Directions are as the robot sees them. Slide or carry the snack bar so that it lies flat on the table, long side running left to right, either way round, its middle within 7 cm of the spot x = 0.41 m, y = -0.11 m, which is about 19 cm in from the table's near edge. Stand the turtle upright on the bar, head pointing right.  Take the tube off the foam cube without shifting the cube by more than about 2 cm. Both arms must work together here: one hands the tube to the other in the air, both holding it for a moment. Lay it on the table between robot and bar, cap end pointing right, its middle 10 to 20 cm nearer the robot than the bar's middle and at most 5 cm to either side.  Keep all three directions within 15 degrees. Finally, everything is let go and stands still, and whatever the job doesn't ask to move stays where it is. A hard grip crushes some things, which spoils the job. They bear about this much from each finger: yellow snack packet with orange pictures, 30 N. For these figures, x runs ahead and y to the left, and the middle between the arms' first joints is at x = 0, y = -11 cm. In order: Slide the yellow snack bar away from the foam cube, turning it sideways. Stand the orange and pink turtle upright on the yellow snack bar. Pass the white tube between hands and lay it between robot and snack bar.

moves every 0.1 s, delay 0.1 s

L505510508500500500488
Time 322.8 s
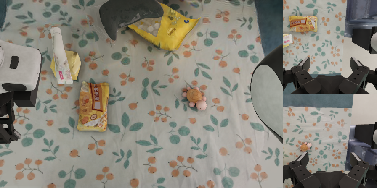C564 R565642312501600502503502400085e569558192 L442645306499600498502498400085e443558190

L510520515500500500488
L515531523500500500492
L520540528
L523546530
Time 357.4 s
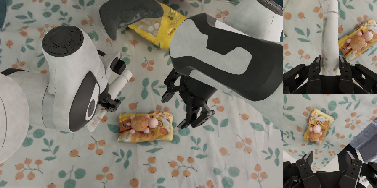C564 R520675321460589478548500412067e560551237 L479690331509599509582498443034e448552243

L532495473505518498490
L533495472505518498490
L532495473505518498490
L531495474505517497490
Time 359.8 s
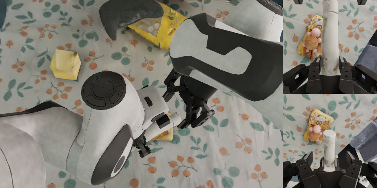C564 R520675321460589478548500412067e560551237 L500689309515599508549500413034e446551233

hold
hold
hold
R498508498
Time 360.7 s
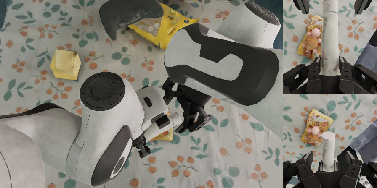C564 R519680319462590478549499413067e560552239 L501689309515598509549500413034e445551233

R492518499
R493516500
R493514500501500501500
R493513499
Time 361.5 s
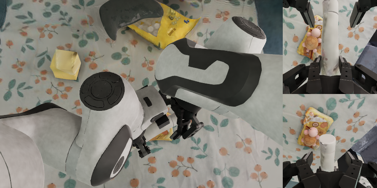C564 R517687318463590478549499413067e561552244 L500689309515598509549500413034e445551233

R497506501500500502486
R497505501500500502486
R497505501500500502475
R497505501500500502484
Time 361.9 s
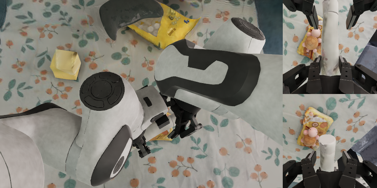C564 R517687318462590478549499413053e561553245 L500689309515598509549500413034e445551233

R497504501500500502471
R498503501500499502480
R499501500500499501475
R500501500500499501484 L500499502
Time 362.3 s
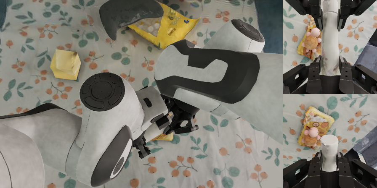C564 R516688318461590478548500412025e561553246 L500689309515598508548500413034e445551233

R500500500500499501485 L501499502
R500500500500499501486 L501499502
R500500500500499500486 L501499502
L501499502
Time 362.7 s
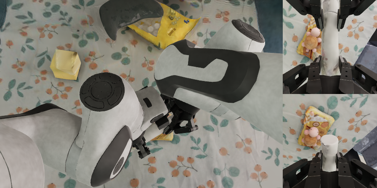C564 R516688318461590479548500412024e561553246 L500689309515598508549500413034e445551233

L501499502
L501499502
L501499502
L501499502
L501499502
L501499502
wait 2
L501499501500500500534
L501499501500500500534
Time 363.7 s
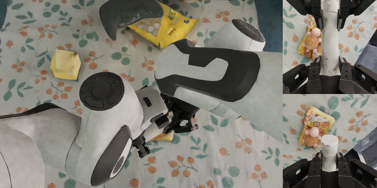C564 R516688318461590479549500413024e561553246 L500689309515598509549500413034e445551233

L501499501500500500533
L499501498499500500524
R502499500 L490499490498500501515
R503497502 L483494484498500501507
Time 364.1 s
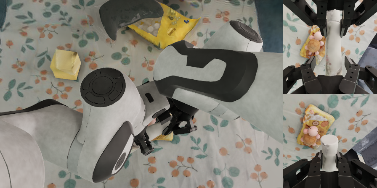C564 R515689317461589477550500413024e561553247 L501687311516598510549501413068e445551232

R503504501 L473485481
R503510501 L464475478
R503514500500502500490 L462472476
R503520494500507500490 L459469476
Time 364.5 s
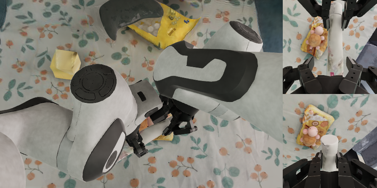C564 R515690317461589477550500413024e561553247 L496684310515598508550499413068e441550228

R503524489501511500490 L457469476
R502526484501515500490 L455470477
R501520486501512500490 L464478481
R500517480502513500490 L463480483
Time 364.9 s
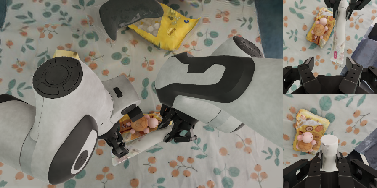C564 R517697313459589480540498408024e561554249 L484674307516598508551499414068e430552212

R500515475502516500490 L461480484
R501514472503517499490 L460481485
R504515464502519498490 L462482487
R506514462503519497490 L467485487
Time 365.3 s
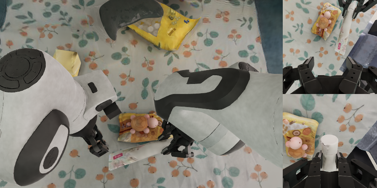C564 R516702307456589486527498404024e560554249 L476668306516598508550499414068e425555203

R507510467503517497490 L475491487
R508512475503515497490 L484497487
R507512483503514498490 L490502488
R506513489503512498490 L494505488
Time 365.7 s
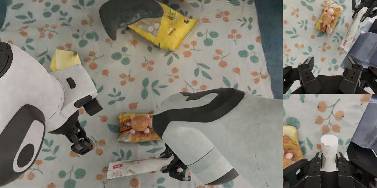C564 R517708296455589494509498400024e558553247 L469663305517598509551499414068e423558195

R504514491502510498490 L495506489
R502514493501508498490 L495506490
R500514495501506499490 L495506490
R499513498501504499490 L496505492
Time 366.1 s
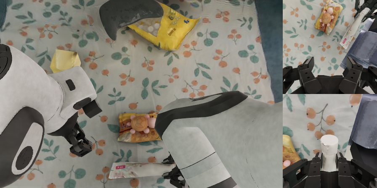C564 R519711294456590499500499400024e557554249 L469664304516598508550499413068e422559194

R498512501 L497503494
R497512503 L498501497
R496512504
R496509504
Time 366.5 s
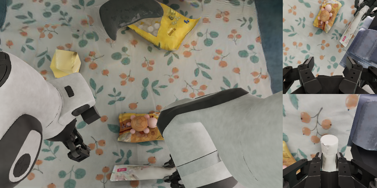C564 R519714293456590500499499400024e557556254 L468665302516598509549500413068e421560193

R497507504
R498504505
R498502505
R499501505
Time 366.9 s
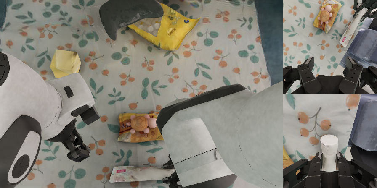C564 R519715292456590499500499400024e557557256 L468665302516598509549500413068e421560192

R499501505
R499501504
R499501502
hold
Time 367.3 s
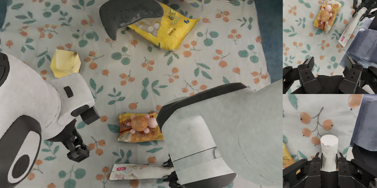C564 R519715294456590501498500400024e557557257 L468665302516598509549500413068e421560192

hold
hold
hold
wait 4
L501498502
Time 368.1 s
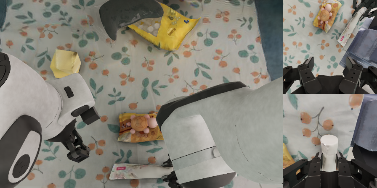C564 R519716294456590501498500400024e557557258 L468665302516598508549500413068e421560193

L501498501
hold
hold
R500500500500500500537
R500499500500500500537
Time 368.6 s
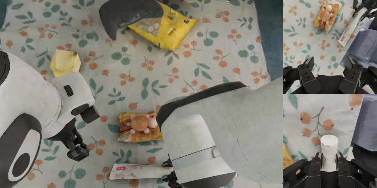C564 R519716294456590501498500400024e557557258 L468665303516598509549500413068e421560193

R500499500500500500536
R500499500500500500527
R503490500500500500518
R505481501500500500509
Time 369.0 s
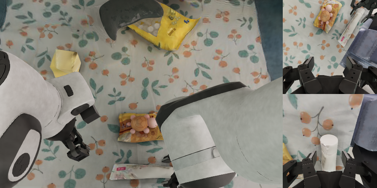C564 R519715294456590501498500400057e557557257 L468665303516598509549500413068e421560193

R511465502
R516451502
R524440504
R532433506
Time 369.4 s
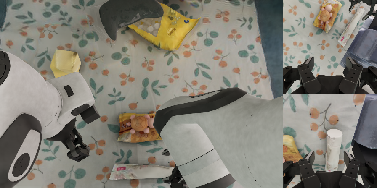C564 R519706298456590500500500400061e557553243 L468665303516598508549500413068e421560193

R538433508
R542434509
R534455502499502498500
R524474495498502498500
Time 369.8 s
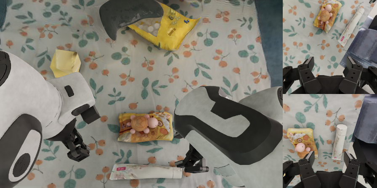C564 R526689304455589502500502400061e556551222 L468665303515598508549500413068e421560193

R515492488497502498500
R510501485495501498500
R509503486495501498500
R508503488495501499500
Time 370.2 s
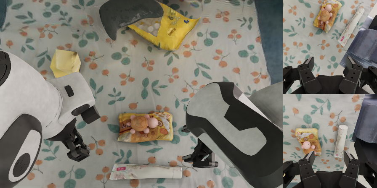C564 R529685304456590503499503400061e555552213 L468665303515598508549500413068e421560193

R508501491497501499500
R506499495
R504498498
R501498500
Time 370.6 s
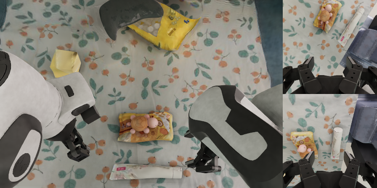C564 R531685301456590500498500400061e555553212 L468665303515598508549500413068e421560193

hold
hold
hold
hold
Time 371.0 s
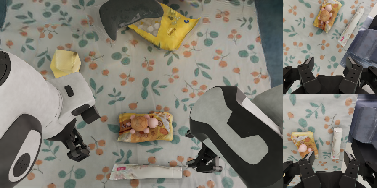C564 R531685301456590501498500400061e555553211 L468665303515598508549500413068e421560193

hold
hold
hold
hold
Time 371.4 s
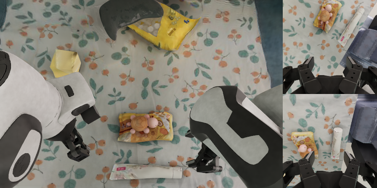C564 R531685301456590501498500400061e555553211 L468665303515598508549500413068e421560193

hold
hold
hold
hold
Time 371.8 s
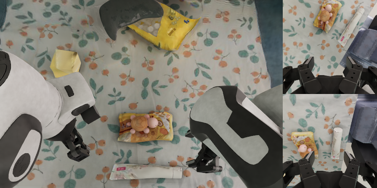C564 R531685301456590501498500400061e555553211 L468665303515598508549500413068e421560193

hold
hold
hold
hold
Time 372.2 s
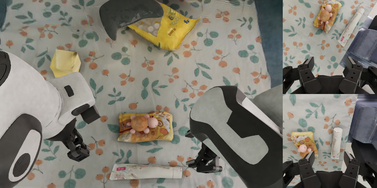C564 R531685301456590501498500400061e555553211 L468665303516598508549500413068e421560193

done
